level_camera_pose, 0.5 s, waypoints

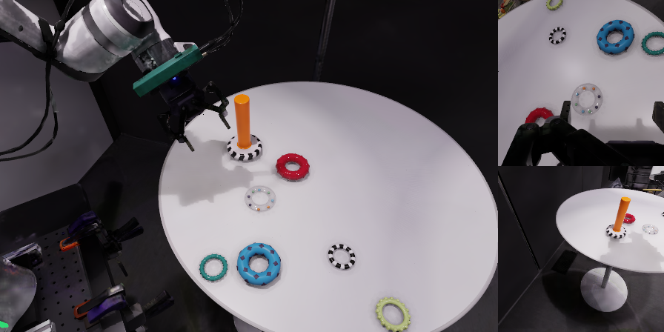R -83 484 517, 52 74 -44, -85 37 -38, 87. Camera 691, 0 74 67, 100 0 0
R479621379552574456415537462087

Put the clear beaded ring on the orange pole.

R493648380572561466449512415087
